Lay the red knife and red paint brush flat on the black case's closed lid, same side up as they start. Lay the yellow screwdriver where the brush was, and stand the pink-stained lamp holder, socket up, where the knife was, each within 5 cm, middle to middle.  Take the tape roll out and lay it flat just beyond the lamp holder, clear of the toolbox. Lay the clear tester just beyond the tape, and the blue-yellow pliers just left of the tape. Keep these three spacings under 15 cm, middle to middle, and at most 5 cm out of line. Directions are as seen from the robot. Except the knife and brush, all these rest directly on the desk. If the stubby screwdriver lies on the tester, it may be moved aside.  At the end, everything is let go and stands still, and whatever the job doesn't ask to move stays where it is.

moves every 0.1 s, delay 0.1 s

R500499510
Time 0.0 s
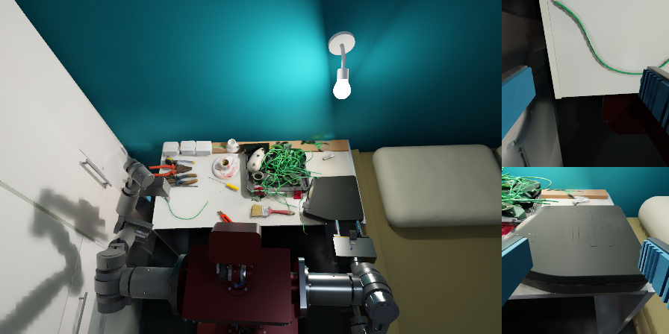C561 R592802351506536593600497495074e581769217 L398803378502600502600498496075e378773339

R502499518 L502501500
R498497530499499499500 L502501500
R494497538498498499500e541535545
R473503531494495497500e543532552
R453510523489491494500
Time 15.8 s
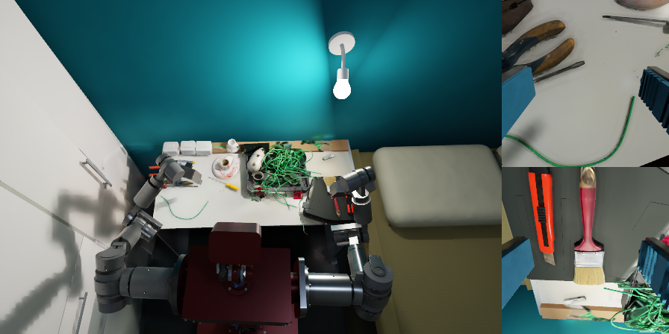C561 R590797376499598518400500492073e594775330 L432812408515596523592495461075e388770345

R501501489 L547511542510513496500
R500501497 L547511542510513496500
L543510540509513497500
Re511498498 L542506538509512497500
Re513498498 L531504528507508498500
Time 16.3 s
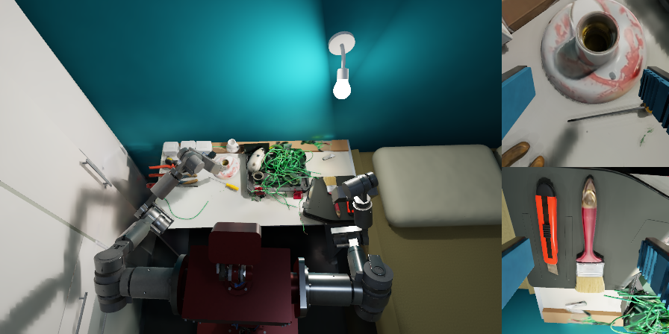C561 R591797372499598517400500493073e594777329 L456818429529589534579498439075e400764350

L522501519505506499500
L511500510502503499500
L503499502
hold
hold
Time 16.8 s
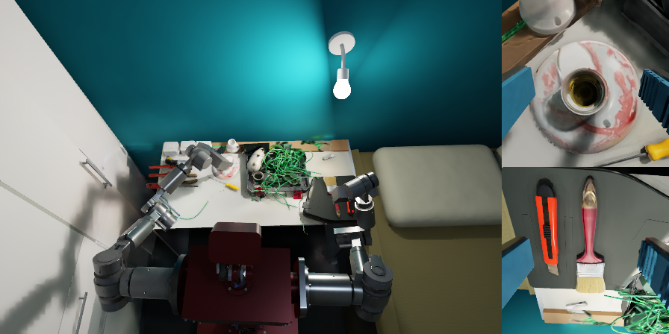C561 R591797372498598517400500493073e597777328 L465819436533587537574500433075e407759352

hold
hold
hold
hold
L500507500
L501513500
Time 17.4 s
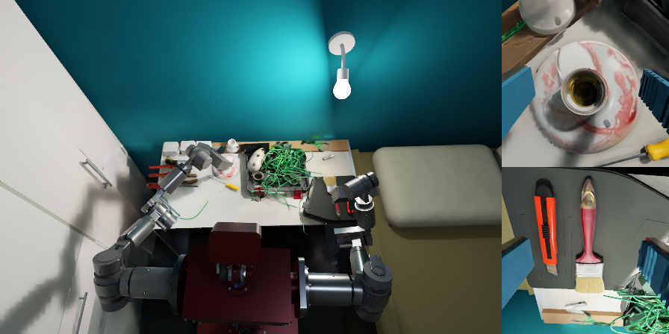C561 R591797372498598517400500493073e597777328 L465819436533587537574500433075e407759352

L501518500
L501520500
L501516500
L500512500
L500506500500500500460
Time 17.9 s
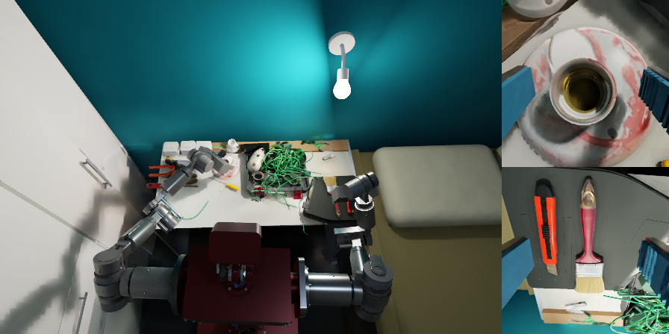C561 R591797372498598517400500493073e597777328 L465828436534587537574500433075e409761351

L500501499500500500460e495499501
L500500500500500500460e495499502
L499501500500500500460
L500500500500500500460
L500500500500500500460
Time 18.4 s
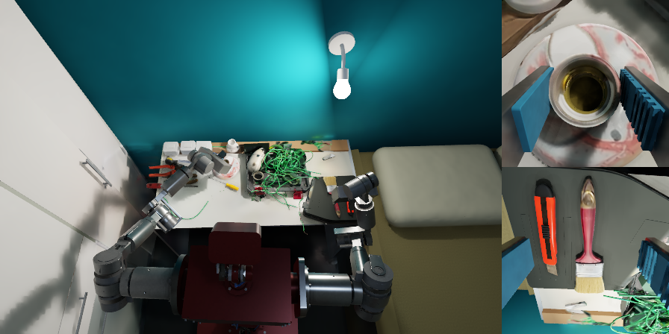C561 R591797372498598517400500493073e597777328 L465829436533587537574500433044e408761351

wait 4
L500491500
L500482499
L502481482
L505482466
L505493451
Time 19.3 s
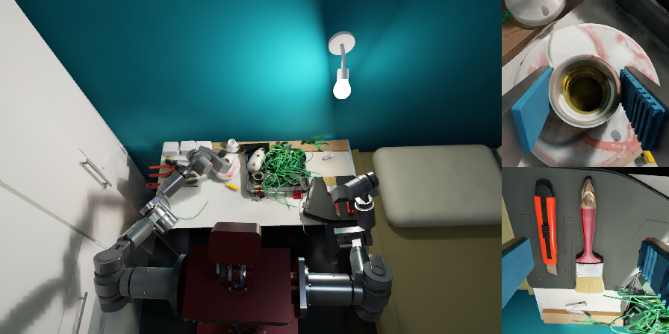C561 R591797372498598517400500493073e597777328 L466821431534586537574500433044e404764350

L507497444
L508501440
L509499440
L508499440
L509499441
